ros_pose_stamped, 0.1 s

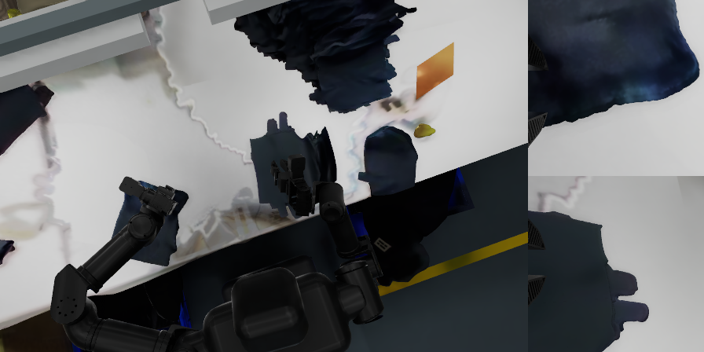R 449 -181 81, 71 9 -70, -11 -97 -23, 22. L 458 234 93, 18 7 -98, 68 -73 7, 37. Camera 194 -37 1432, 17 -6 -98, -33 -94 0
right_pose: {position: {x: 0.4492, y: -0.1807, z: 0.0814}, orientation: {x: -0.917, y: 0.097, z: -0.377, w: 0.087}}
right_gripper: {position: 0.0222}
left_pose: {position: {x: 0.4577, y: 0.2343, z: 0.0930}, orientation: {x: 0.926, y: 0.365, z: 0.097, w: 0.001}}
left_gripper: {position: 0.0366}

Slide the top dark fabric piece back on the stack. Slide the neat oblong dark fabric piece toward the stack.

right_pose: {position: {x: 0.4526, y: -0.1756, z: 0.0779}, orientation: {x: -0.931, y: 0.093, z: -0.346, w: 0.077}}
right_gripper: {position: 0.0223}
left_pose: {position: {x: 0.4662, y: 0.2241, z: 0.0842}, orientation: {x: 0.920, y: 0.384, z: 0.080, w: -0.004}}
left_gripper: {position: 0.0361}
